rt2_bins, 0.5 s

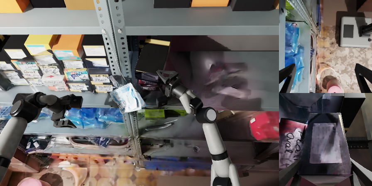R 638 -75 156, 64 77 0, 0 0 100, 66. L 467 274 81, 2 -44 -90, -100 -5 0, 89. Base. Camera 86 -53 816, 57 7 -82, 7 -100 -4

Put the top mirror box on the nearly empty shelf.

0 129 118 154 131 129 128 184 128 128 128 128 128 128 3 128 128 128
